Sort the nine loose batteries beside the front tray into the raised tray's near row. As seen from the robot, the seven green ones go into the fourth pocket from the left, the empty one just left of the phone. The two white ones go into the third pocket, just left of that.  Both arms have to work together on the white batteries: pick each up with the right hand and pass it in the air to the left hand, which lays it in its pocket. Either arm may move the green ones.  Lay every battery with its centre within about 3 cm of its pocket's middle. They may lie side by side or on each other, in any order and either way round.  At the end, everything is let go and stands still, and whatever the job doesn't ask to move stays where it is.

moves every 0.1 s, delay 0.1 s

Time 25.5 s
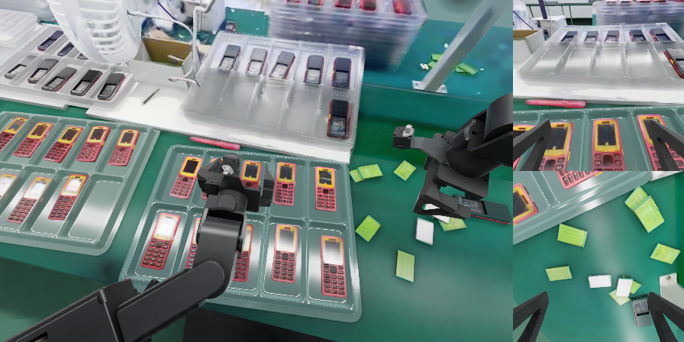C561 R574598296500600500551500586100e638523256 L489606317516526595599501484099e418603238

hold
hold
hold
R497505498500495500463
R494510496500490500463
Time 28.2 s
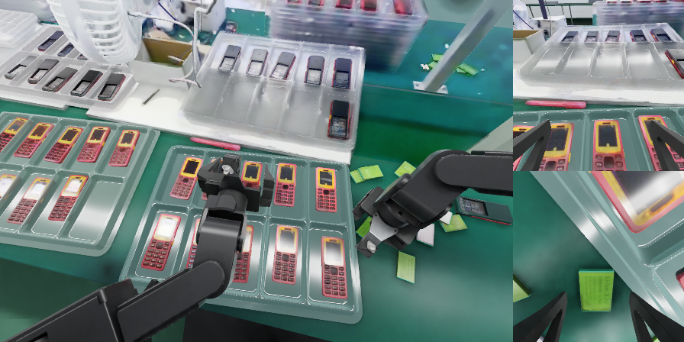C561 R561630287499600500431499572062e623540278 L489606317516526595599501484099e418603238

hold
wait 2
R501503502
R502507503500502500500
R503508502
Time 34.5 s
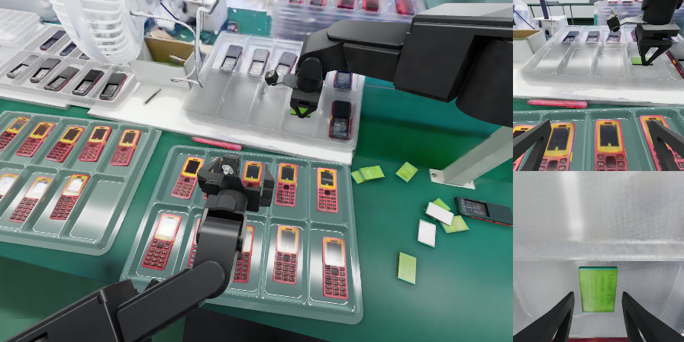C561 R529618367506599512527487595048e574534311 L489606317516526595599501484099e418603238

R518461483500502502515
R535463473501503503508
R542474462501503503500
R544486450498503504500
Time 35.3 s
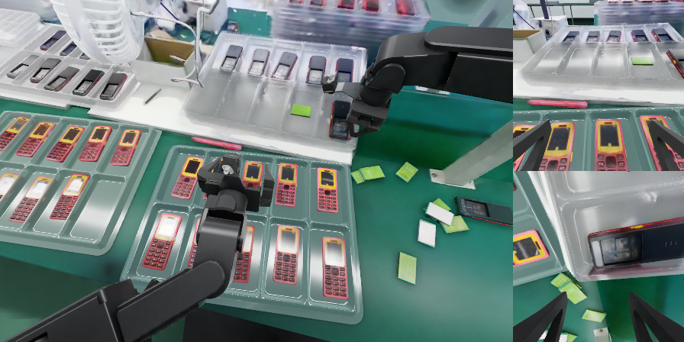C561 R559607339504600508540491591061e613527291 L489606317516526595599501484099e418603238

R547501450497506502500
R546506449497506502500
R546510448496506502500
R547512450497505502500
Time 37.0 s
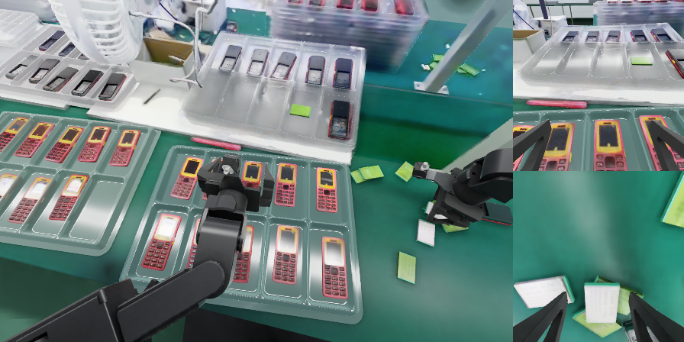C561 R602630298499600500557500582061e637526257 L489606317516526595599501484099e418603238

R506505498
R505505499
R502503499
hold
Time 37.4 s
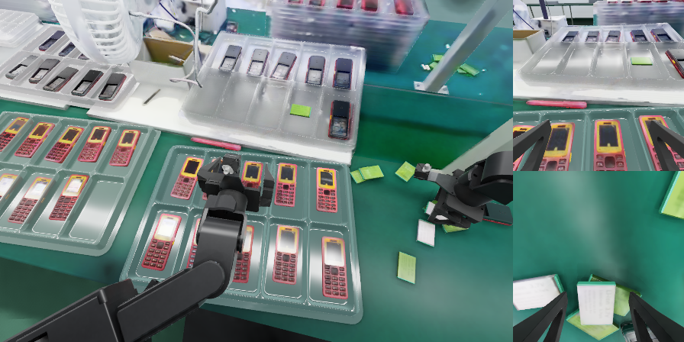C561 R604631298500600501558500582061e637526257 L489606317516526595599501484099e418603238

hold
hold
R499500500500499500460 L500500500500500500467
R499500500500499500460 L500500500500500500467
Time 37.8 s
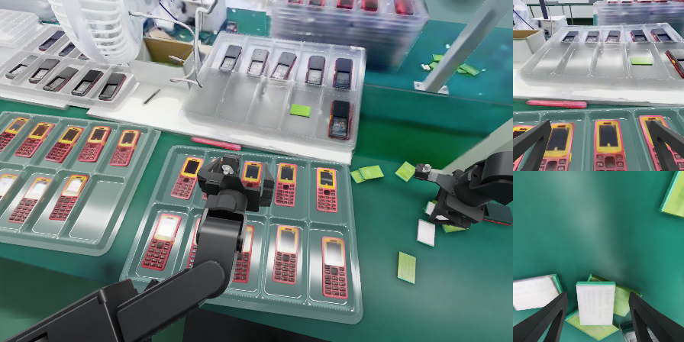C561 R604632298500600501558500582061e637526257 L489606317516526595599501484099e418603238

R497500498500500501460 L500499500500500500481
R498500499500500501467
R498500498499500501468
R499500499500500500468
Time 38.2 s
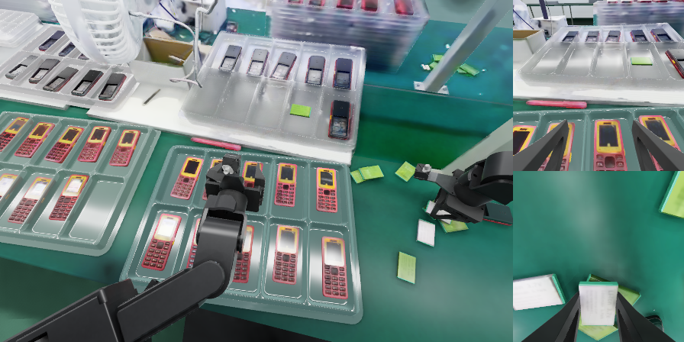C561 R604632298500600501557499582034e637526257 L489606317516526595599501484064e418603238

hold
R499493499
R500485499
R492468506500502500490
R484453515502504501490
R464453533505507502490
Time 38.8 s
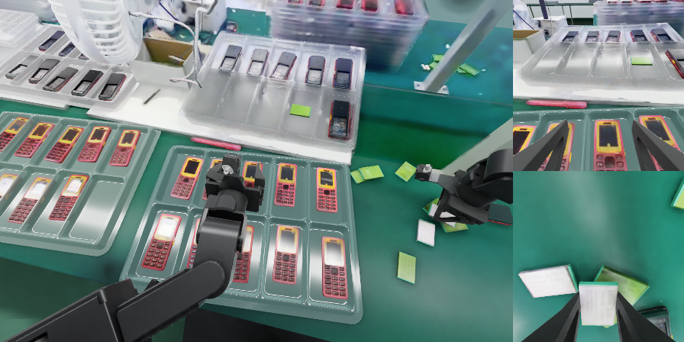C561 R602627296501600496558503581034e637525257 L489606317516526595599501484064e418603238

R448461540505511502490
R435471541504511502490
R431474540503512503490
R433478539503514502490
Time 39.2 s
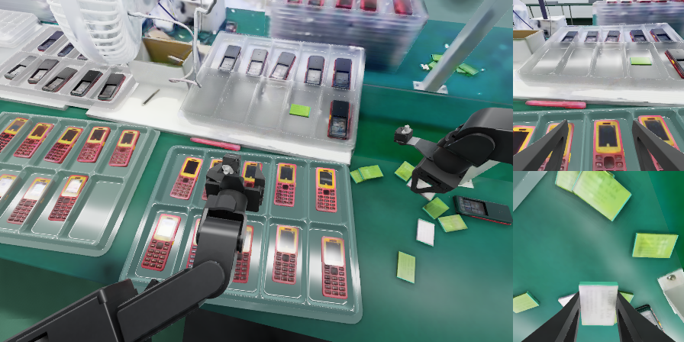C561 R587616307502600498572500570034e634525263 L489606317516526595599501484064e418603238

R436481539503517501490
R433482537503516502490
R434483537503517502490
R436485536502518502490
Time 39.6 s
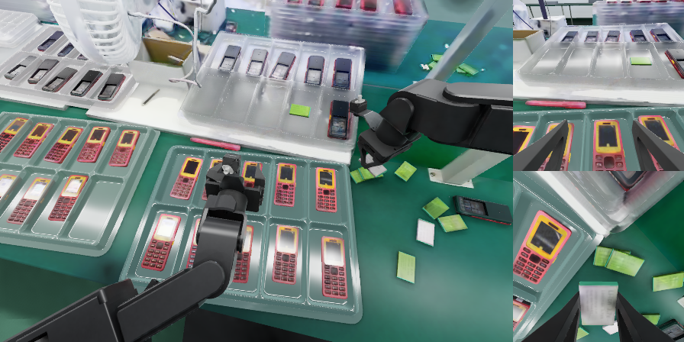C561 R562612320502600499587499549034e621533283 L489606317516526595599501484064e418603238

R438486537502518502490
R437488535502517501490e441500541
R436489533502516501490e437497537
R437488532502513500490
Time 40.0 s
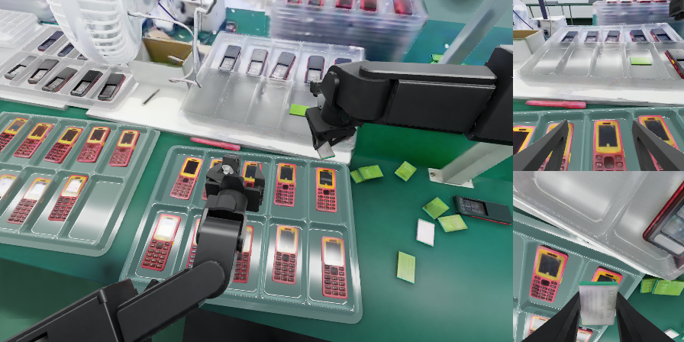C561 R532610332500600499597500522034e595539301 L489606317516526595599501484064e418603238

R437491526501512501490
R442491519501508501490
R446492511500503501490
R465493505 L506500503500497500500
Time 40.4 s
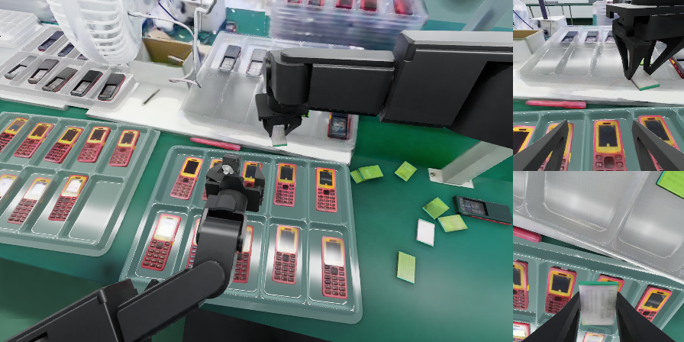C561 R507609338500600500599500512034e571541310 L489606317516526595599501484064e419603238

R480492503 L512501505499495500500
R495493504e494488503 L527503511496491498500
R500494505e498487503 L534501518495486498500
R502490509 L532500527496486498500
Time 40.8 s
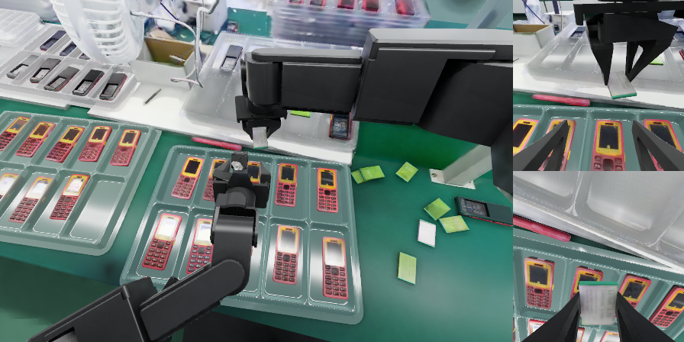C561 R498610337499600499599501511034e562541312 L492607319504529596600501496064e427605240

R501490508 L523502531496487499500
R501492506 L506502531498492501500
R501492505 L500502529
R500493504 L497501521
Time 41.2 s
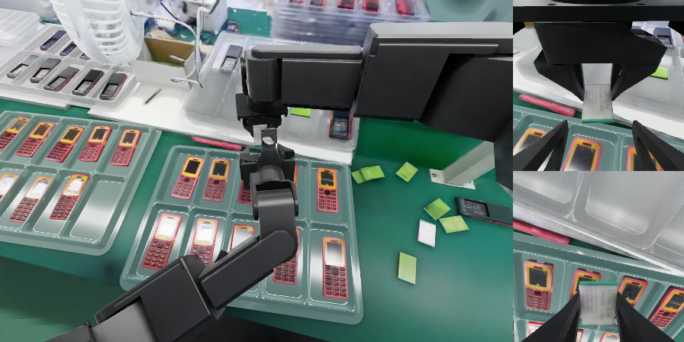C561 R499609338500600500599500511034e562539312 L500607329492533594600499508064e445607248

R500496502 L498500517
R500498501 L499500510
L499499505
L501500502
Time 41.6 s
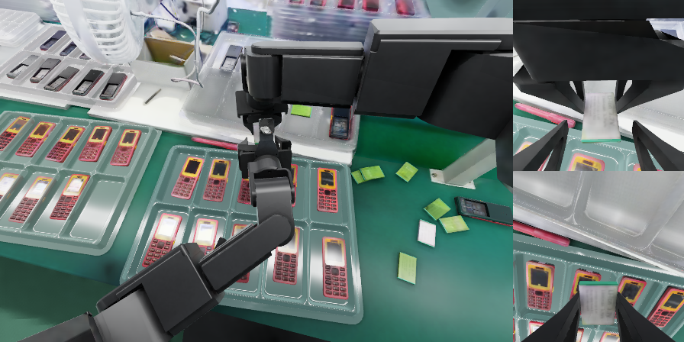C561 R499608339500600500599500510034e562538312 L499608334492533594600500509064e445606251

R500498501 L501499502
R500498501 L501500502
L501500502
L501500502
L501499502
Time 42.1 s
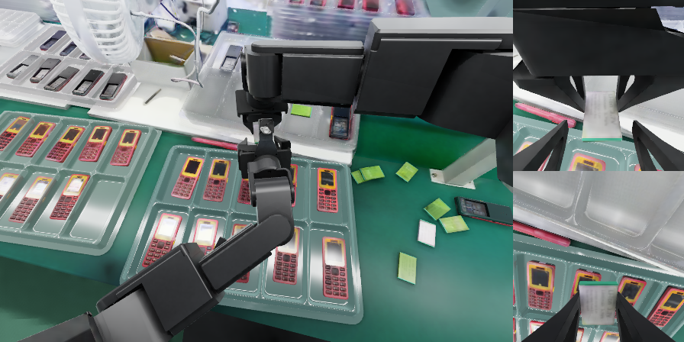C561 R499608339500600500599500510034e562538313 L499608334491533594600501509064e445606251

L502498501
L502498500
L502498500
hold
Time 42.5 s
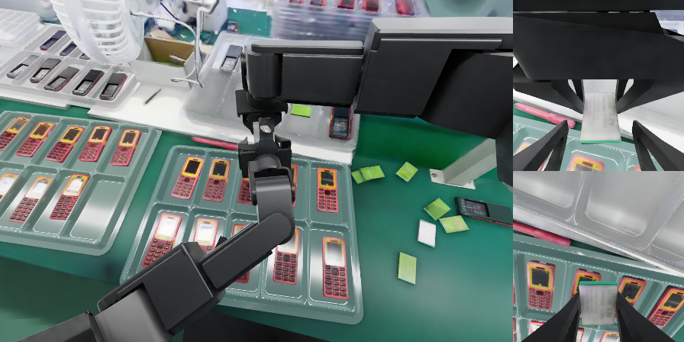C561 R499608339500600500599500510034e562538313 L499608335491533594600500509064e445606252

hold
hold
L500500500500500500460
L500500500500500500460
L500500500499500500460
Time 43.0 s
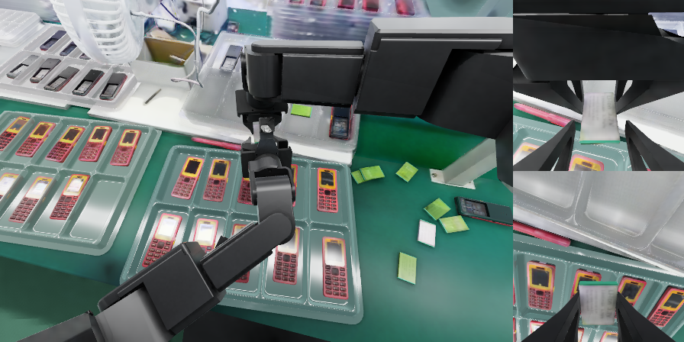C561 R499608339500600500599500510034e562538313 L499608335491533594600500509042e445606252

L500499500500500500467
L500499500500500500468
L500500499500500500468
hold
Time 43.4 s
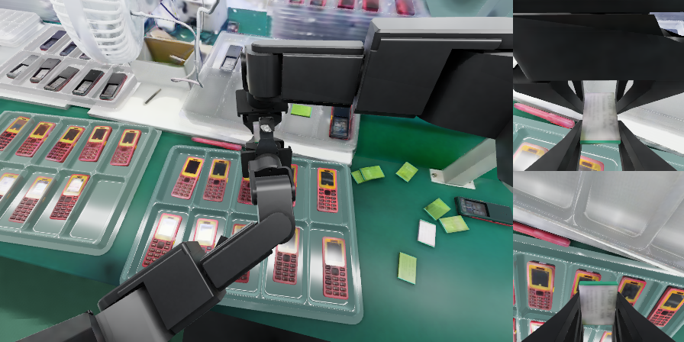C561 R499608339500600500600500510034e562538313 L499608335491534594600500509034e445606252

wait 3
R500499499500500500519
R500500499500500500519
R500500500500500500517
hold
hold
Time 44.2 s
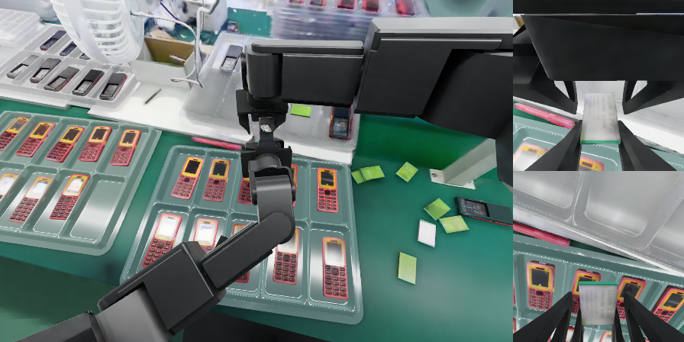C561 R499608339500600500600500510051e562538313 L499608335491534594600500509034e445606252

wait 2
R500493503
R501487506
R517480517
R533478525
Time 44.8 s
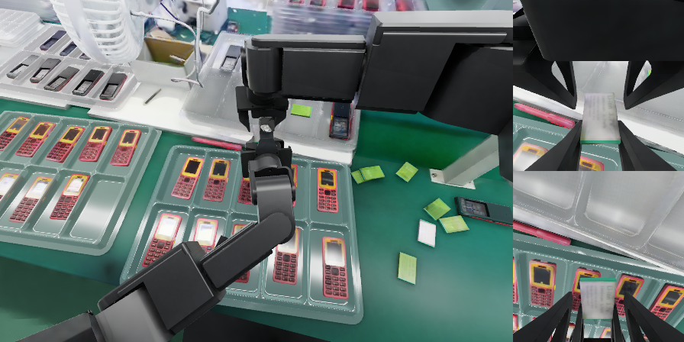C561 R499605340500600499599500511051e564536313 L499608335491534594600500509034e445606252

R559485525501503499500
R571492519501503499500
R573499506500495499512e558481485
R568500498500486499512e555479481 Le498497506
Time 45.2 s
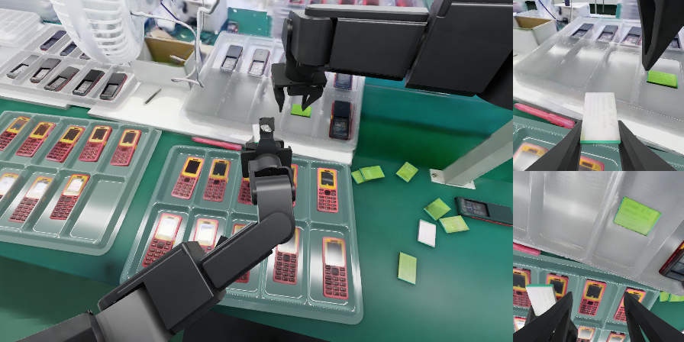C561 R521600349499600500599501511054e580529310 L499608335491534594600500509034e445606252

R559501489501477498506 L501498506e499496511
R552506483501471498500 L504496513
R543510477499468498500 L503496528498504501490
R539510478500468498500 L505498538495507501490
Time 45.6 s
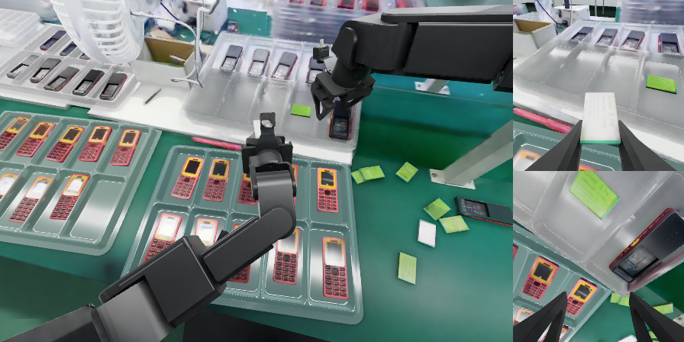C561 R542601344498600500588502547062e600523302 L501607338493534594600500507034e445604256

R537509480501469498500 L499495547495508502490
R537510479500470498500 L496498550494509501490
R535513480500470498500 L491505549494509502490
R534514481500470498500 L489509549494509503490
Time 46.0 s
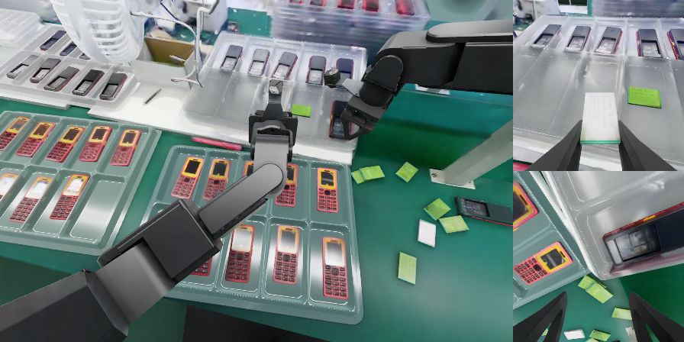C561 R555605336498600500555501584062e610520294 L507606354511542590599499489034e444598269

R535517480500470498500 L489514544495506503490
R536520481500470498500 L487518541496504503490
R536530482500471498500 L489524524496501502490
R534538483500472498500 L487522513497497502490
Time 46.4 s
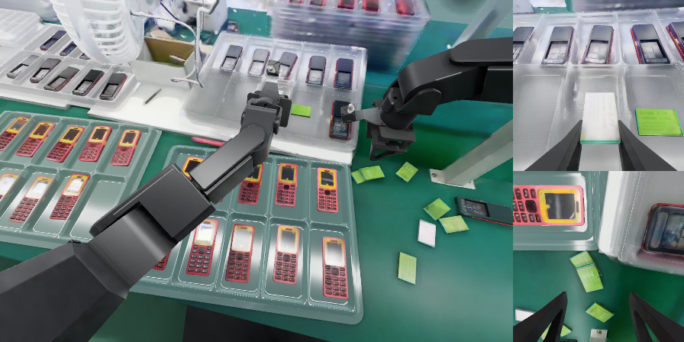C561 R565611328498600502507498600062e615519290 L508610369521547586597500476034e441592278

R520543484497483498500 L493519505498498500490
R508544488497492498500 L496516502
R501532496499495498500 L497510500
R496521496 L499507499497499499490
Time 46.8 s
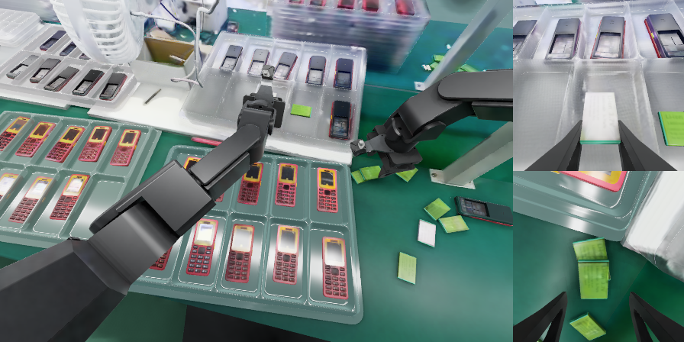C561 R571626325498600501483498599062e615524290 L505615372519547586597502477034e441591279

R500512498 L500505499
R504508497 L499503499
R503506497 L499502500
R503506497 L499502500
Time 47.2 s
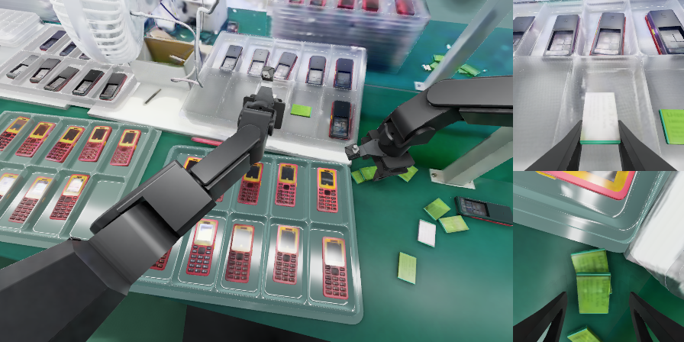C561 R570628325498600501483499599062e613527291 L505616372519548586597502477034e441591279

R503506497 L499502500
R503506497
R501504497
R500502498
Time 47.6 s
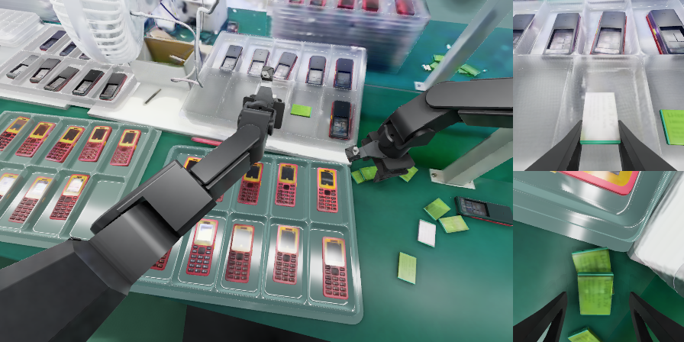C561 R571629324499600500483500599062e613527291 L505616372519548585597501478034e442591279

hold
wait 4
R502502500 L500500499500500500517
R505504500500501500500 L500500499500500500516
R506505500 L500499500500500500515
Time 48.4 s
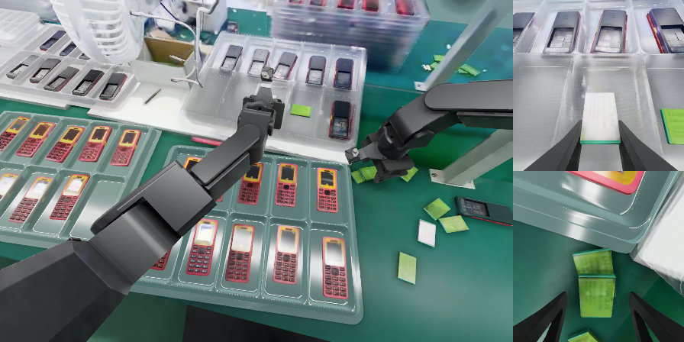C561 R571630324499600500482500598062e613528291 L505617372519549585597501478041e442592279

R506505501
R505502501 L500492498
R503500501 L499485495
R502499501 L496475481
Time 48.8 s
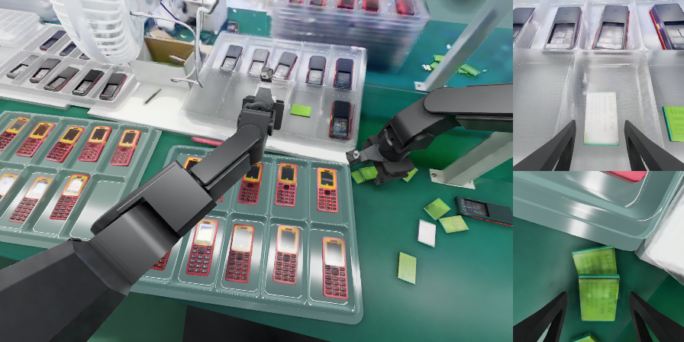C561 R572632324499600500483500599062e613529291 L505617372518550584598500479049e442592279

L491471467504501500500
R502499501 L482480453507500500522
L482488445508500500522
L486494440508501499511
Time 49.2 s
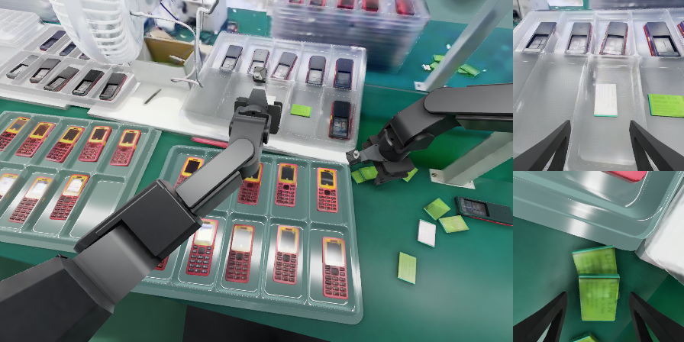C561 R572632324499600500483500599062e613529291 L500608359516546587598500482064e435596270

Re503503497 L487492442510501499500
Re503503497 L485493442510501499500
L484495442509501499500
R502499501 L485497444508501499500
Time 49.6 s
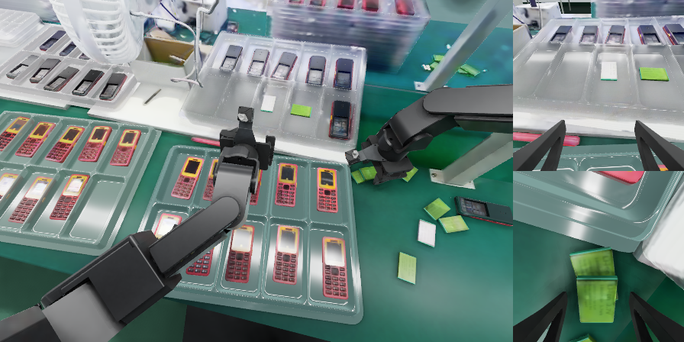C561 R572632324499600500483499599062e613529291 L493607336515534593599500484070e426602252

R502499501 L487498447507501499500
R502498501 L491497462504501500500
R501498500 L494498475
L498494490
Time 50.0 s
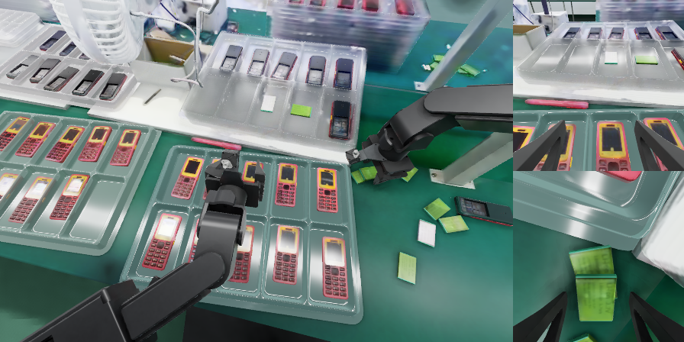C561 R572632324499600501484499599062e613529291 L489608319515528595599499485070e419604236

L499494495
L500497497
L500498497
L500498497
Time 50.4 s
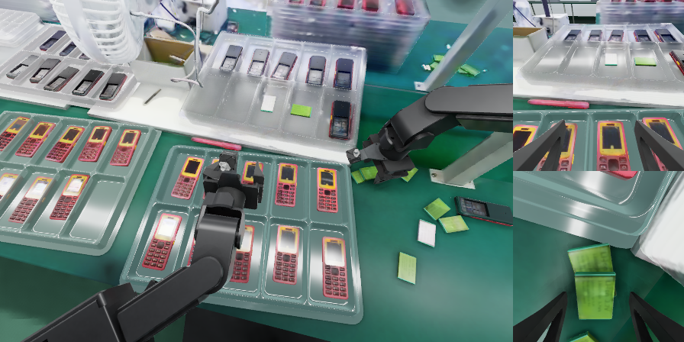C561 R573632324499600501484499599062e614529290 L488607318515527595599499485070e419604235

L499498497
L499498498
hold
hold
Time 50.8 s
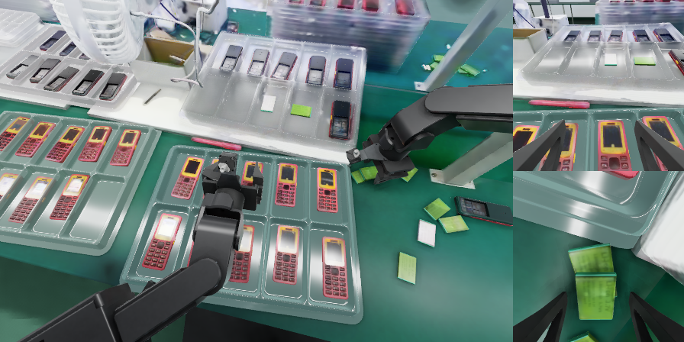C561 R573632324499600501484499599062e614529290 L488607317516526595599500484070e418603235

hold
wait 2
R500500500500500500460
R500500500500500500460
R500500500500500500460
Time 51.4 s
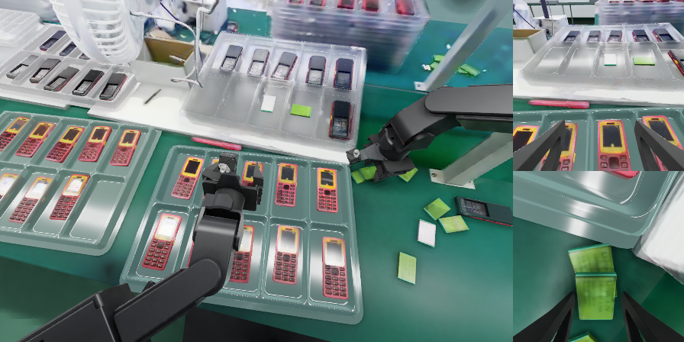C561 R573632324499600501484499599041e614529290 L488606317516526595599501484070e418603235

R500500500500500500466
R500500500500500500466
R500500500500500500466
R501493500
R502487500
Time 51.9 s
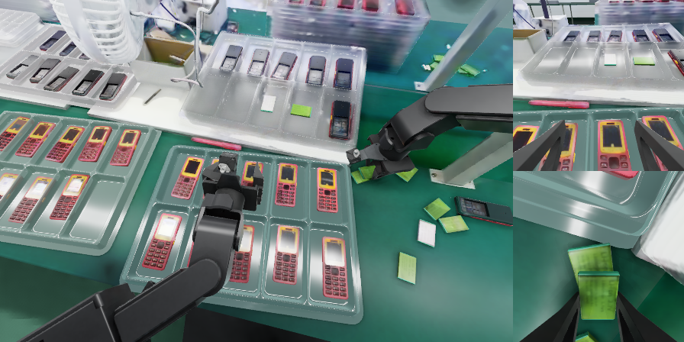C561 R573632324499600501484499599035e614529290 L488606317516526595599501484070e418603235

R499469503
R493452508
R477445524504504501490
R464448533505508501490
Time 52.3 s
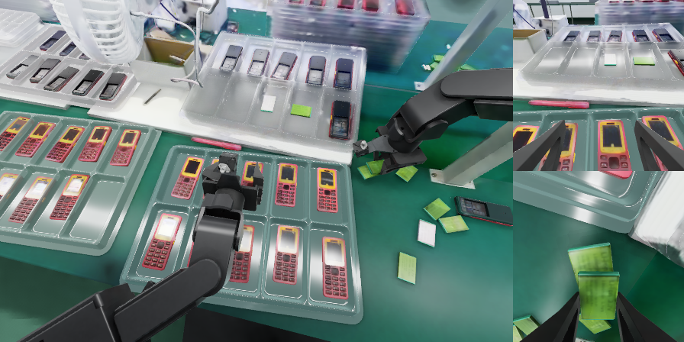C561 R573621324502600499487501599035e615524290 L488606317516526595599501484070e418603236

R453460540505508501490
R445467544505509502490
R447477547506512500490
R450481549507513500490
